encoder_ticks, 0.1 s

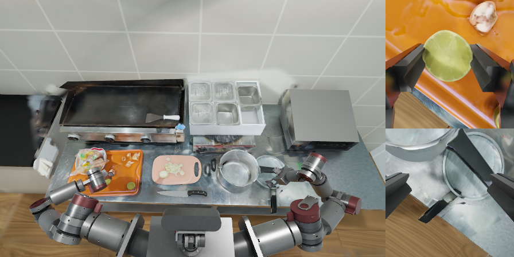R joints 137 -28 -86 -123 84 129 11, 325 -455 262, 34 3 -94, 64 -74 21, 82. L joints 77 40 -51 -111 -33 86 -100, 340 564 74, 20 19 -96, 68 -74 -1, 48. Camera -109 -4 1399, 55 1 -83, 3 -100 1
3602,1733,1064,644,3004,3520,2174,82,2926,2499,1464,784,1670,3029,913,48

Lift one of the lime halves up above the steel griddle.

3602,1733,1064,644,3004,3520,2174,82,2915,2507,1463,790,1668,3028,910,42
